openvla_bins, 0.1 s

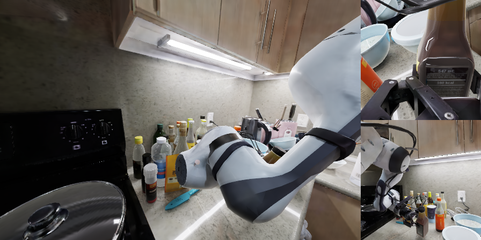R 291 202 430, 85 24 46, 29 51 -81, 64. Camera 393, 3 -98 -21

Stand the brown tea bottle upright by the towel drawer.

130 128 132 123 120 117 72
